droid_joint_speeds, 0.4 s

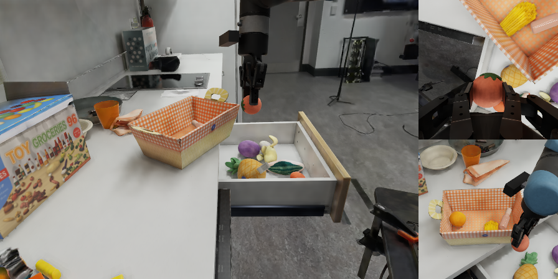R joints -218 -73 84 -90 -80 -75, 550 -205 331, -5 26 -96, 57 -78 -24, 38. Camera 379 456 557, 36 -81 -45, -92 -39 -4

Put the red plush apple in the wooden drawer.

[-0.11, 0.02, 0.68, -0.91, -0.18, -0.07, 1.00]
